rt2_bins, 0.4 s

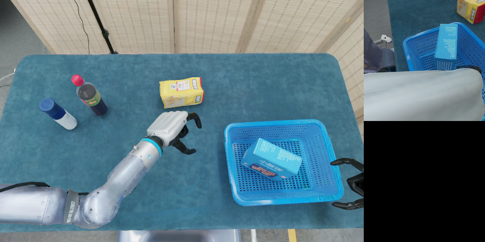R 299 -409 233, 14 84 -52, 96 -24 -13, 97, tips -19 73 136, -25 156 139, -30 78 90, -45 81 82, -56 79 62. L 412 -46 239, -17 -81 -57, 98 -21 1, 63, tips 12 84 127, 28 137 141, 27 77 85, 41 83 72, 57 79 64. Camera 229 -7 838, 36 0 -93, 2 -100 1

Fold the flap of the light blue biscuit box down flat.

0 129 127 128 129 128 128 3 128 128 128 128 128 128 128 128 128 128 128 128 128 128 128 128 128 128 128 128 128 84 128 128 128 128 128 128 128 128 128 128 128 128 128 128 128
